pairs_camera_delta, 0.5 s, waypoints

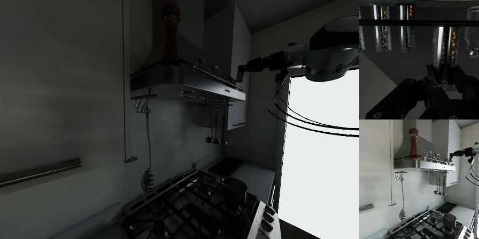R 324 -263 588, -76 -4 64, -65 6 -76, 32. Camera 677, 2 -100 -9

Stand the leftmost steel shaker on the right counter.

position x=+39 y=+84 z=+28 rotation rx=-0.4 ry=-0.7 rz=+0.0 grip=-31
